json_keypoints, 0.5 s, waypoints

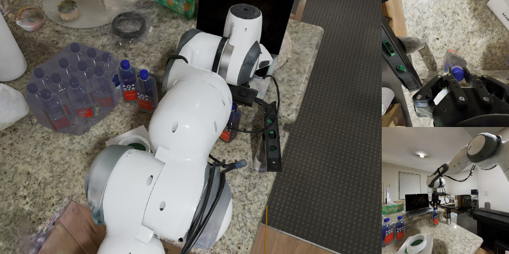R 654 -57 186, 0 0 -100, 11 99 0, 30. Camera -10 -130 1034, 54 16 -83, 29 -96 0
{"arm": {"points": [653.6, -57.0, 305.6, 651.0, -82.1, 185.6, 656.4, -32.2, 185.5]}}

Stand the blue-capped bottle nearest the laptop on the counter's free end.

{"arm": {"points": [649.3, -56.1, 306.2, 649.0, -66.2, 186.2, 651.2, -46.3, 186.2]}}
